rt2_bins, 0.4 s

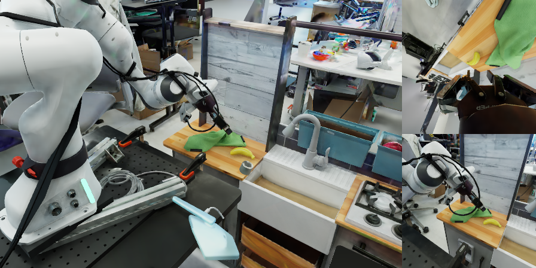R 614 -34 113, 33 -53 -78, 68 71 -19, 50. Camera -227 -594 722, 66 54 -53, 63 -77 0

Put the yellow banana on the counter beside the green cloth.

0 128 128 128 128 128 128 104
